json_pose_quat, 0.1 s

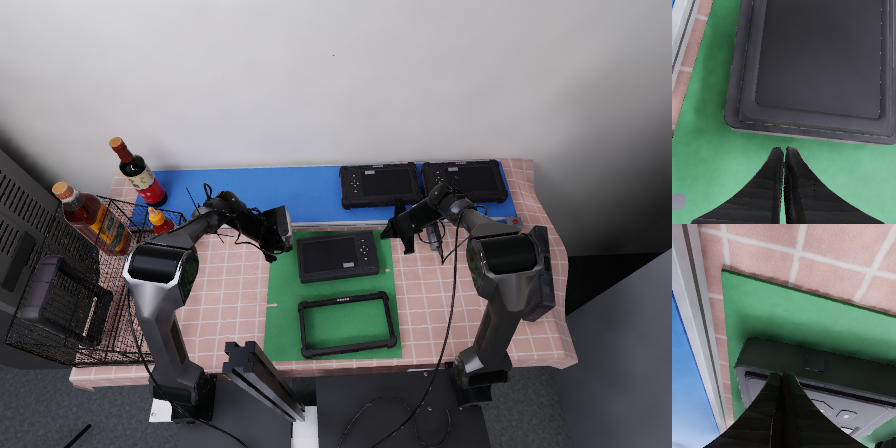R 357 -157 63, 12 53 -84, -97 -13 -21, 0. L 340 103 62, -2 -51 -86, -98 -15 11, 0. Camera -140 -20 965, 51 -1 -86, -5 -100 -2
{"right": {"position": [0.357, -0.157, 0.063], "rotation": [0.250, -0.741, 0.611, 0.128], "gripper": 0.000}, "left": {"position": [0.340, 0.103, 0.062], "rotation": [0.210, 0.739, -0.619, 0.162], "gripper": 0.000}}

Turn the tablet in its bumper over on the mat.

{"right": {"position": [0.363, -0.158, 0.048], "rotation": [0.242, -0.731, 0.625, 0.127]}, "left": {"position": [0.345, 0.105, 0.047], "rotation": [0.209, 0.725, -0.638, 0.156]}}
